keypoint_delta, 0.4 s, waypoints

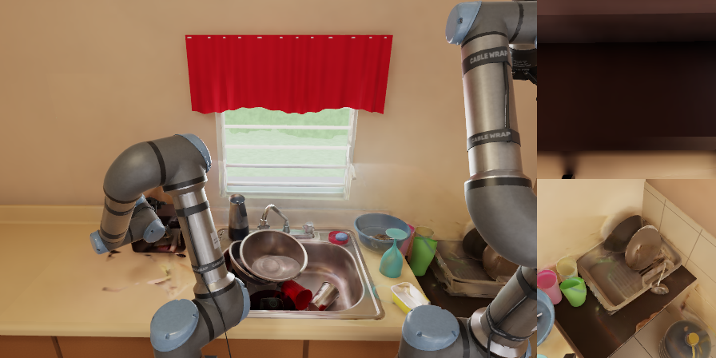R 644 163 917, 38 82 43, 75 0 -66, 87. L -467 807 1235, 1 86 50, 100 0 -2, 87. Camera 875, 0 40 92, 100 0 0

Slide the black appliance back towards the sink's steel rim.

R500500500497500503503500497 L502501508505500500496500500
